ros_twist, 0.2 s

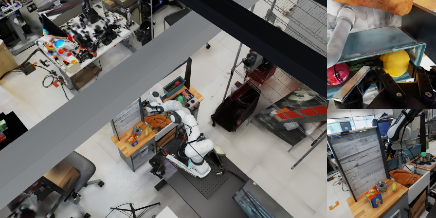R 818 -40 324, 35 15 -92, 10 98 19, 50. Camera -612 942 3153, 39 -34 -86, -64 -76 1

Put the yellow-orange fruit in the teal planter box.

twist: {linear: {x: -0.001, y: 0.003, z: -0.011}, angular: {x: -0.01, y: 0.01, z: 0.02}}
gripper: {position: 0.010}
